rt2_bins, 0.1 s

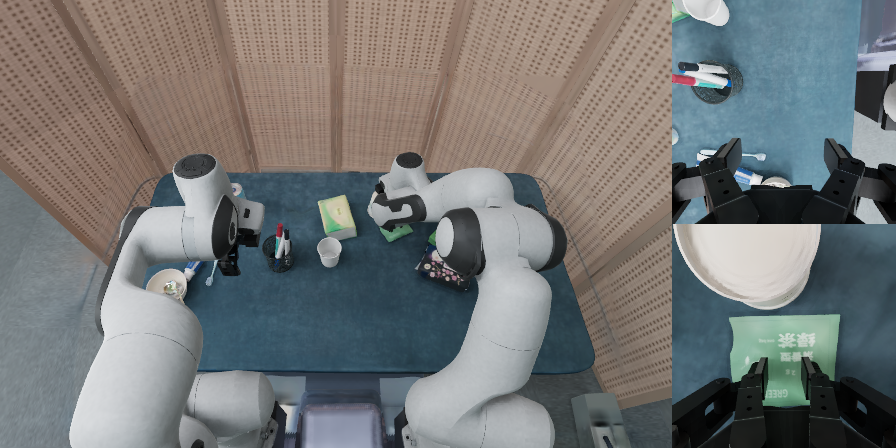R 611 -164 21, 1 -1 -100, 48 -88 1, 29. L 328 250 310, 0 -1 -100, -100 0 0, 72. Camera -98 -4 1145, 53 3 -85, 4 -100 -1

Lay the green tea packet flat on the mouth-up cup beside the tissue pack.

0 127 127 132 128 128 128 254 128 128 128 128 128 128 38
